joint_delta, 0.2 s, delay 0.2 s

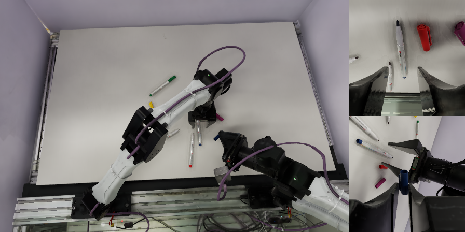R joints 48 36 16 -9 -7 -86, 194 -112 135, 49 73 -48, 38 32 87, 13. L joints -49 143 128 -76 0 -48, 274 -57 40, -1 1 -100, -1 -100 -1, 48. Camera -9 60 884, 36 -2 -93, -5 -100 1

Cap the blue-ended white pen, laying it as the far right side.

R499501499498500501487 L505489426568500490488
